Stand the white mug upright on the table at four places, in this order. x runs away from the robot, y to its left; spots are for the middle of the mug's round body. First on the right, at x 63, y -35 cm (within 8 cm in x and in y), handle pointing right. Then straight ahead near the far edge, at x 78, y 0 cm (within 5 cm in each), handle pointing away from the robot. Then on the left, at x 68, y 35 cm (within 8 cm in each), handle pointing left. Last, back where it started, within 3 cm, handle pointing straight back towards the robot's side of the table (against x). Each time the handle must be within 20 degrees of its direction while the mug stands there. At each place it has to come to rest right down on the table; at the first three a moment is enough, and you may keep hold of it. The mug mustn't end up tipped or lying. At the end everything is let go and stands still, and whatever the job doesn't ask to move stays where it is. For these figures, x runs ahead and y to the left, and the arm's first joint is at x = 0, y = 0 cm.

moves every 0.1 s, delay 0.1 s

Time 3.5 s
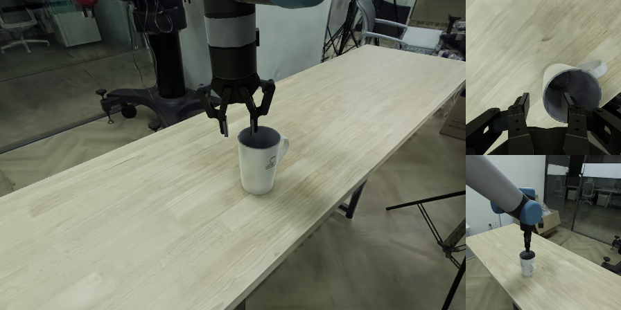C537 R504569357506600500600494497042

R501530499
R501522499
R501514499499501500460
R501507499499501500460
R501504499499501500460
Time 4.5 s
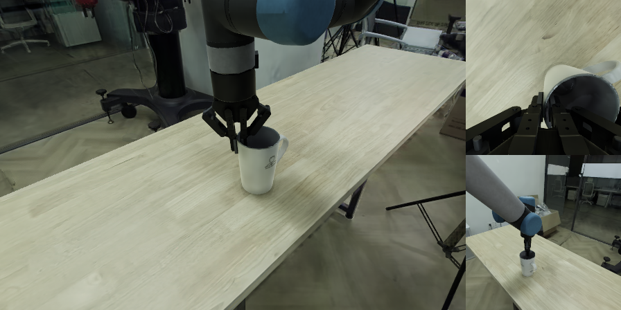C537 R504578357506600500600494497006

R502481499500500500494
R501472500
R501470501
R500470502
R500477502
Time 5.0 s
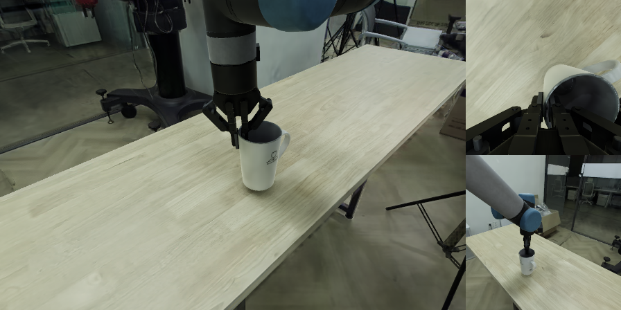C537 R504574356506600499600494497006

R499483502
R499488503
R499491503
R499493503
R499494503
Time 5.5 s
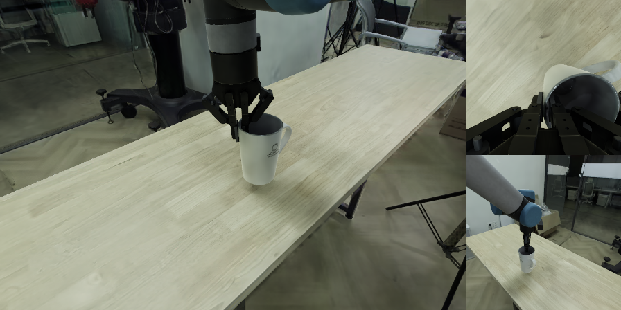C537 R504570356506600499600494497006

R499494503
R499496502
R500497501
hold
hold
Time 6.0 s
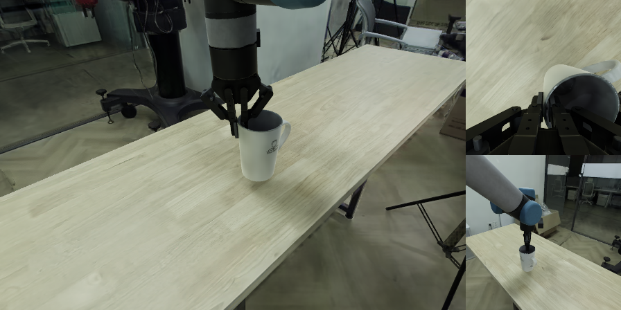C537 R504568356506600500600494497006

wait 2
R500502499
R500502499
R500502499
R500502499
hold
R504500505
R508498511500499500494
R519497527500497500494
R528497542500496500494
R540498561500495500494
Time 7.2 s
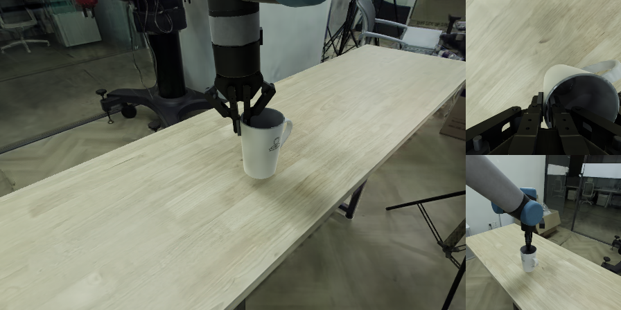C537 R506568359505600500600495498006

R549499575500494500494
R556499584500493499494
R560499589500492499494
R562499592500492499494
R563500593500492500494
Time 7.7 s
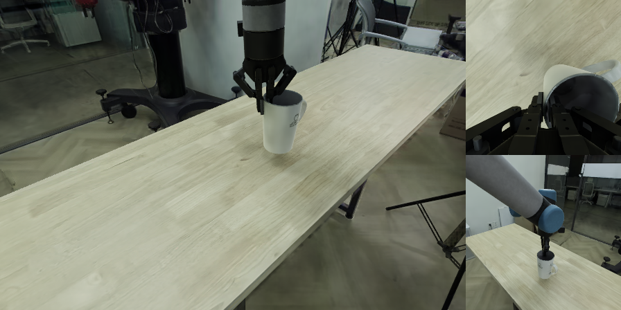C537 R520568381506600500600494504006

R563501594500492500494
R563503594500492500494
R563507594500492500494
R564510594500492500494
R558514584500493500494
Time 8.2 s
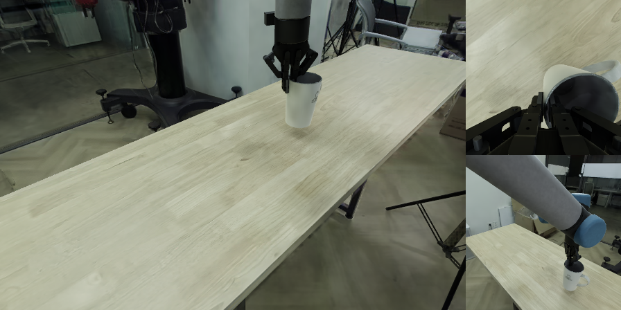C537 R538568409505600501599494513006

R552518575500494500494
R541519558500495500494
R531519544500496500494
R520517528
R512515517
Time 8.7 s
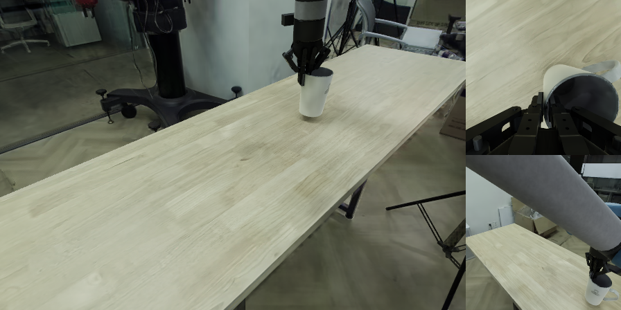C537 R552573429505600501598495519006

R506512510
R503510506
R502507504
R501506503
R501505502
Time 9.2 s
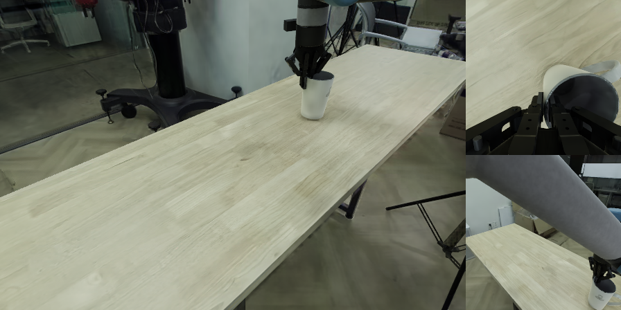C537 R554577432505600501598495520006

R501505502
R501505502
R501506501
R501505501
R501505500
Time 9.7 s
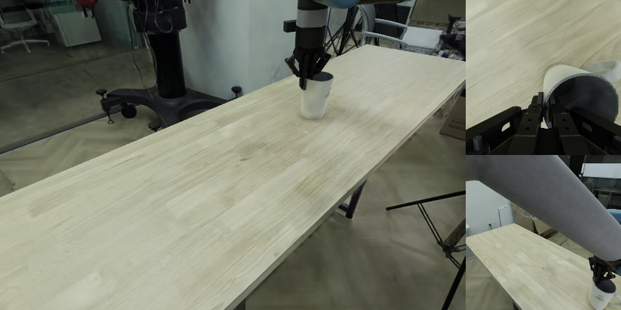C537 R554578433505600501598495520006

R501505500
R501505500
R501505499
R501505499
R501505499
R501505499
R501505499
R501505499
R501505499
R501505499
R501505499
R501495499
R501486499
R495478496499497499494
R489471493500494500494
R470470483500484500494
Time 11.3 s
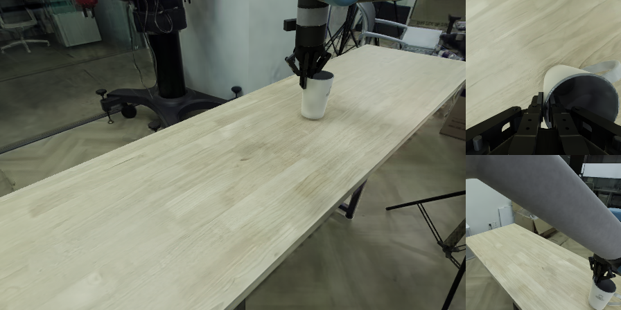C537 R553576432505600501598495520006

R453471474500475500494
R434476463500464500494
R420480454500456500494
R411486449501450500494
R406490446501447500494
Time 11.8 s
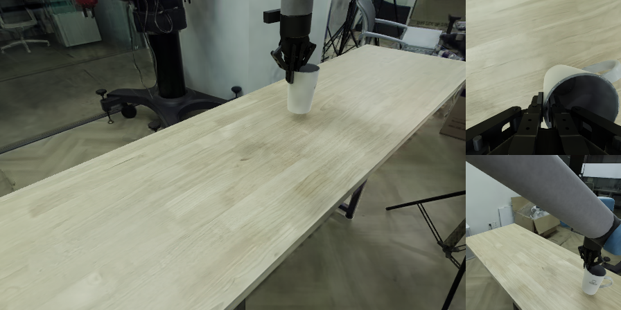C537 R539569424505600502588495546006

R405493445501446500494
R404494446501445500494
R405497447500445500494
R406499448500445501494
R407503450500445501494
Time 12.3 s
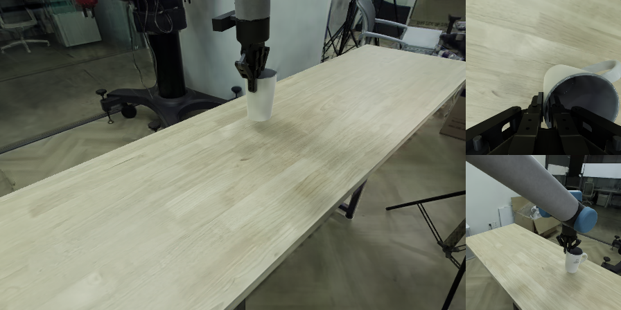C537 R511568408503600504550494586006

R407508452500444501494
R416513458501450501494
R425516464501455500494
R441518473501465500494
R456518481500474500494
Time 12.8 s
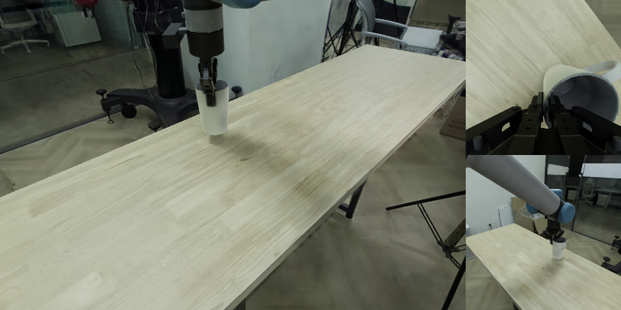C537 R486571394500600505498495600006

R471516488500483500494
R482514493500490500494
R489511497500495500494
R494509499
R496507500
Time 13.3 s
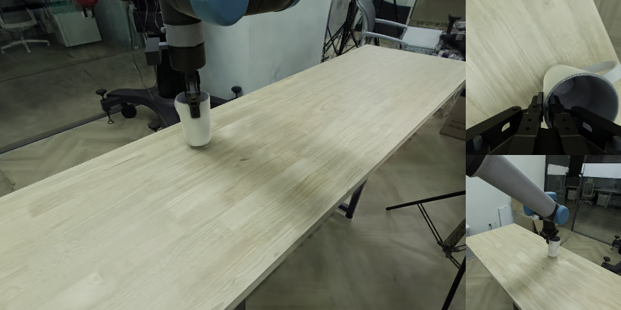C537 R477576390500600505481495598006

R497506500
R497505500
R498505500
R498505500
R498505500
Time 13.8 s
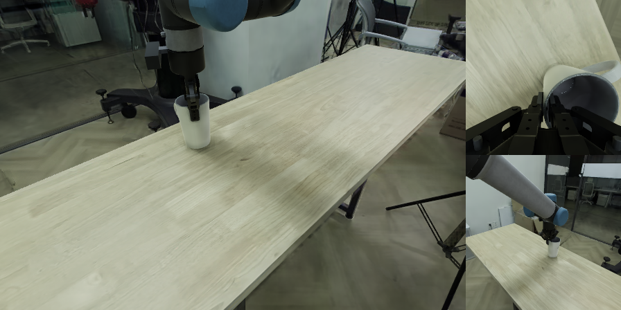C537 R477577390499600505480495598006

R498504500
R499503499
R499503499
R499503499
R499503499
R499503499
R499503498
R499503498
R499503498
R499503498
R499503498
R500503498
R500503498
R500495498
R500487498
R497479492500496500494
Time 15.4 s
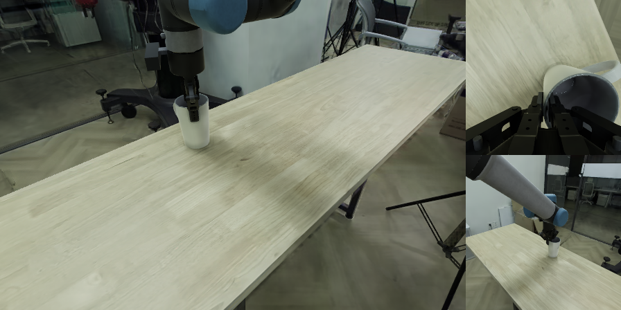C537 R477578390499600506480494598006

R494471486500492500494
R486469469500480501494
R479470452500470501494
R470474432500457501494
R463479418501448501494
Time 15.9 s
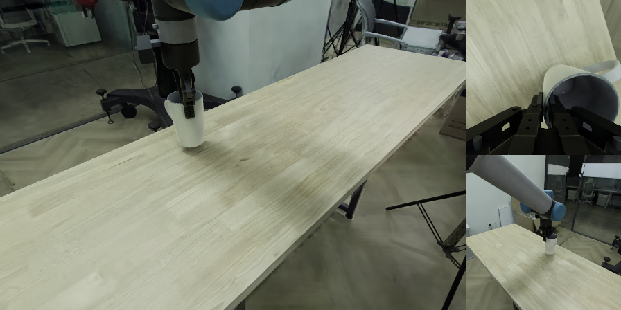C537 R474572383499600505467495594006

R457484409501442501494
R453488405501438501494
R450492404501436501494
R448495404500435501494
R445500405500435501494
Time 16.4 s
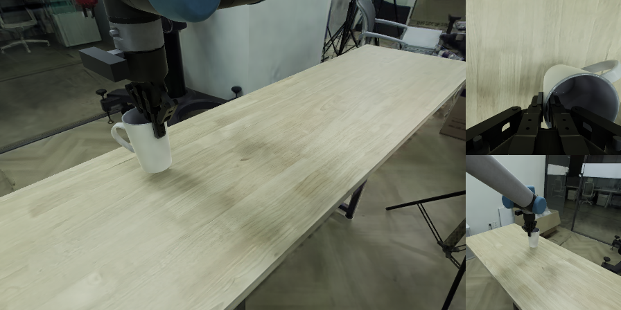C537 R462569357496600503419495559006

R442504406500435501494
R446509415500441501494
R450513424500447501494
R460515442500459501494
R469516456500470500494
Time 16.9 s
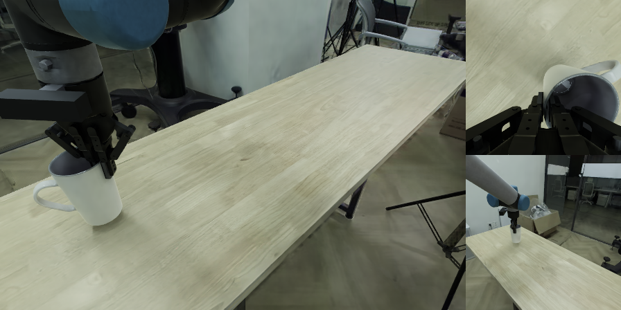C537 R446572330495600499400495499006

R480514472501481500494
R487512484501489500494
R493509492501494501494
R496507497500497501494
R497505500
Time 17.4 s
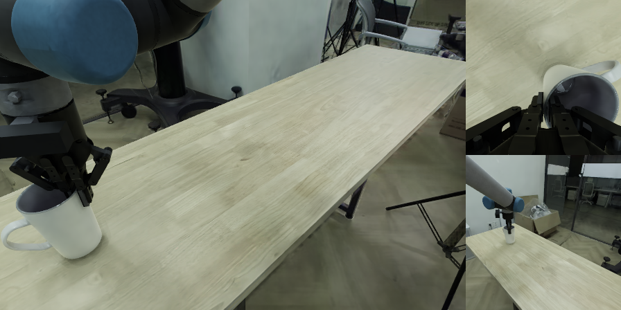C537 R440576321495600498402495478006

R498505500
R499504500
R499504500
R499504501
R500504501
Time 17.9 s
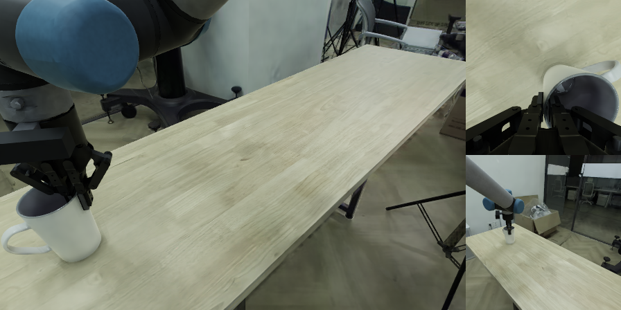C537 R440578321494600498403494478006

R500503500
R500503500
R501503500
R501503500
R501503500
R501503500
R501503500
R501503500
R501503500
R501503500
R501503500
R501503500
R501503500
R501495500
R501486500
R507478503500497499494
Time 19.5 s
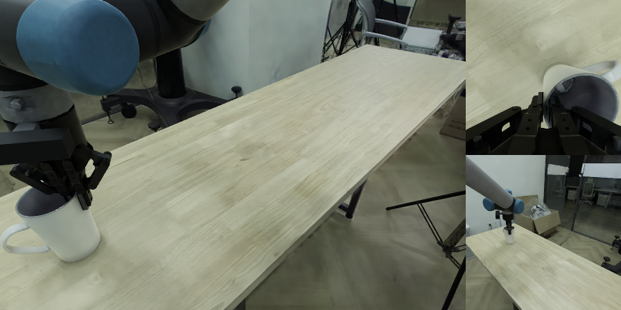C537 R440578321494600498403494477006

R512471507500494500494
R528469519501484500494
R543470530501476501494
R561475541500465501494
R574479549500457501494
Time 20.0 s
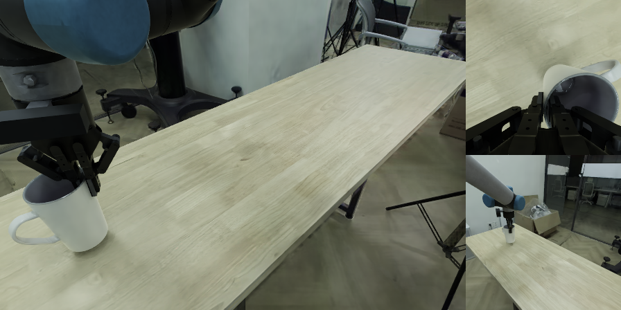C537 R446572324495600498406495466006

R582484554500452501494
R586488556500449501494
R587491557500448501494
R587493556500447501494
R586495554501447501494
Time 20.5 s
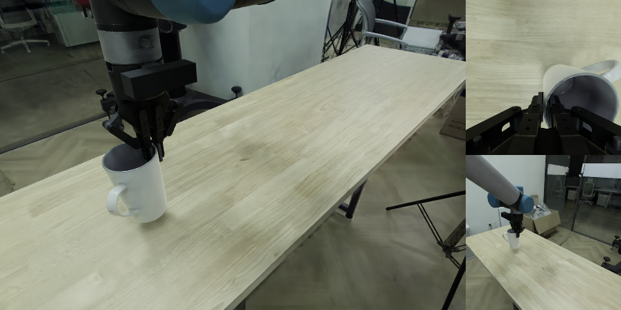C537 R469569340497600495433494426006

R586498553501446501494
R585502551501446501494
R585505550501446501494
R577510544500451500494
R568513538500457500494
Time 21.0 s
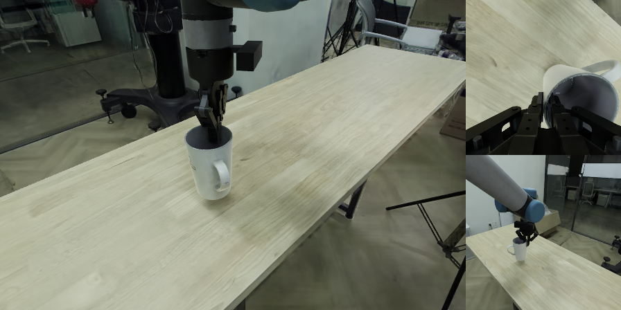C537 R495570356499600494484494402006

R553514529500467500494
R540514522501475500494
R526513515501484501494
R516512509501491501494
R509510505501496500494
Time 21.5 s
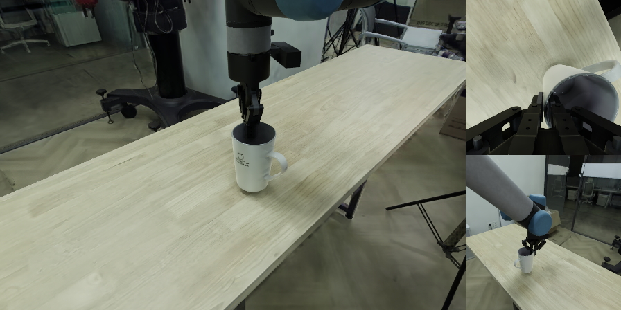C537 R509574364501600494517494402006

R505508503
R503507502
R502506502
R502505502
R501505502
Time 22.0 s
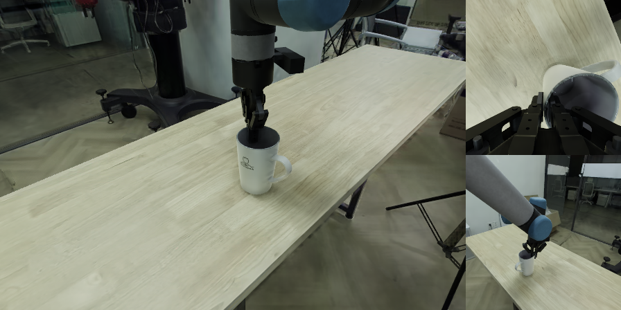C537 R511577365501600494520494402006

R501503501
R501502501
R502502501
R502502500
R502501500
R502501500
R502501500
R502501500
R502501500
R502501500
R502501500
R502501500
R502501500
R502501500499500500540
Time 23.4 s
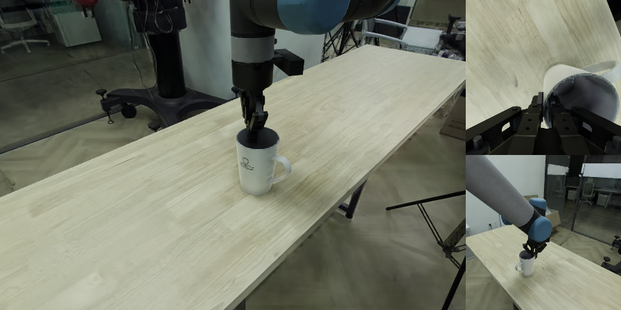C537 R511578365501600495520495402006

R502500500499500500540
R502499500499500500540
R502498500499500500540
R501490501500500500540
R500481502500500500540
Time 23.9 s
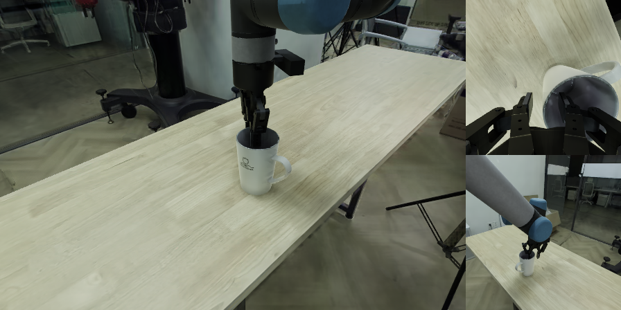C537 R511578365501600494520494402040

R500462503500500500539
R499446505501500500539
R499434506501500500528
R499427506501500501513
R499433506
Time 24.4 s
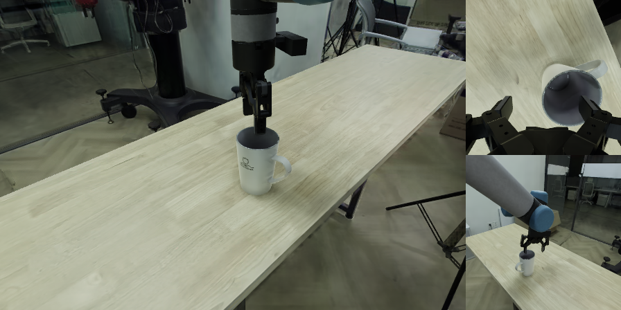C537 R511568365502600493520493402084

R499440505
R499456504
R499470503
R499481502
R499488502
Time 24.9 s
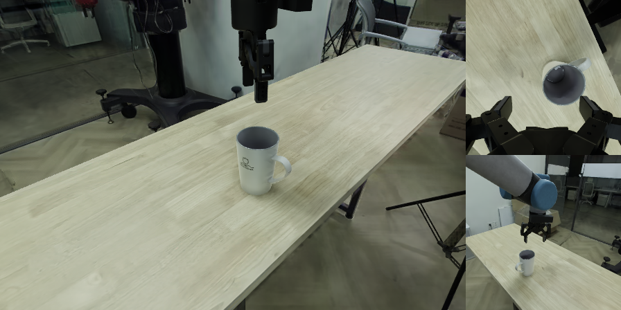C537 R511553366502600494520493402085

R499492502
R499496502
hold
hold
R500503500
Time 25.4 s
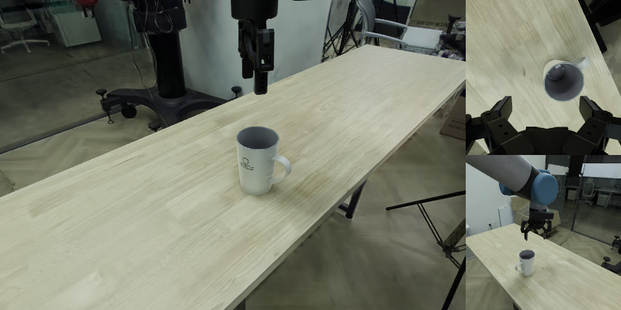C537 R511550367501600494520494402085

R500503500
R500503499
R500503499
R501503499
R501503499
R501502499
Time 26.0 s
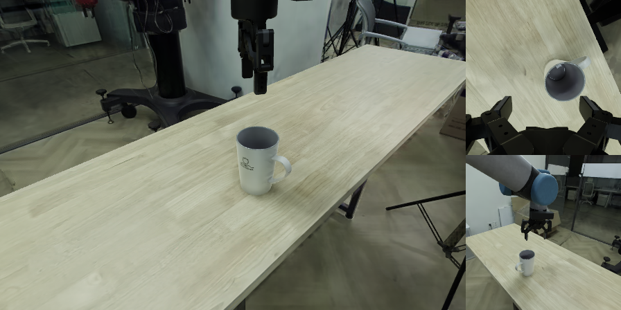C537 R511550367501600495520495402085

R500502499
hold
hold
hold
hold
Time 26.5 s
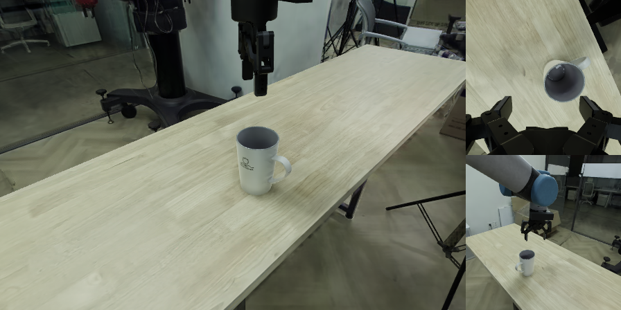C537 R511551367501600494520494402085

hold
hold
hold
hold
hold
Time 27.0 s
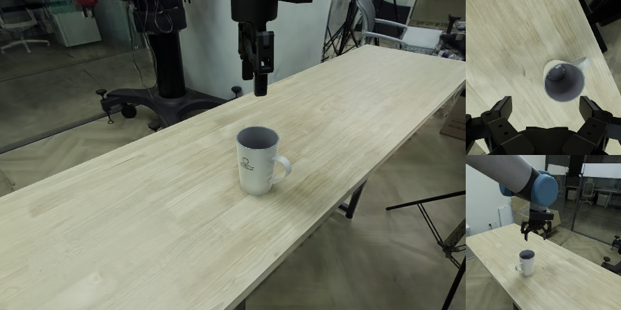C537 R511551367501600494520494402085

hold
hold
hold
hold
hold
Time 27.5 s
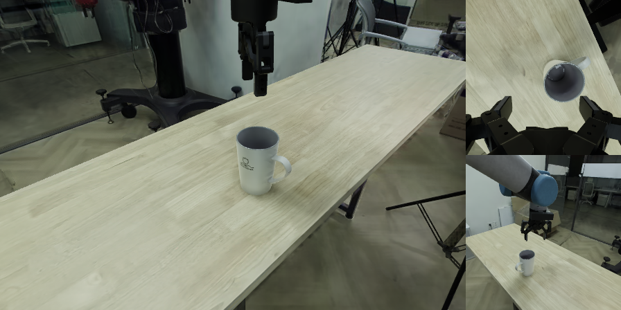C537 R511551366501600494520494402085

done
